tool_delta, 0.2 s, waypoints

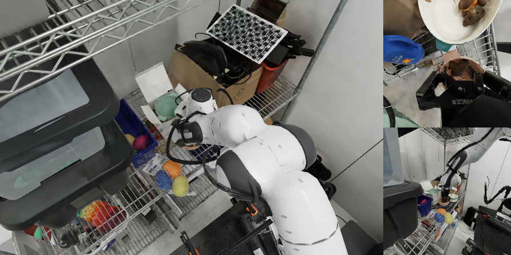R 14 1070 622, -7 99 10, 25 11 -96, 64. Camera 1098, 1 85 53, 100 -1 0

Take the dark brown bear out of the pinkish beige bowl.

R500500500500500500460
